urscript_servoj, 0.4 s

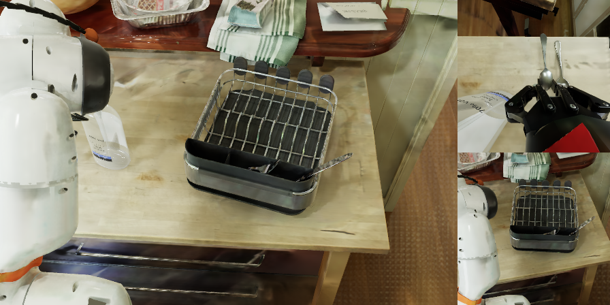R joints 20 41 22 -103 -8 117 25, 396 367 50, -40 -15 -90, -34 94 0, 32. Camera -130 -340 1050, 57 25 -78, 40 -92 0
servoj([0.3445, 0.7069, 0.3771, -1.7905, -0.1336, 2.0431, 0.4289])
rq_move(164)

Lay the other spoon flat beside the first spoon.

servoj([0.3476, 0.7332, 0.3729, -1.7895, -0.1387, 2.0668, 0.4272])
rq_move(255)
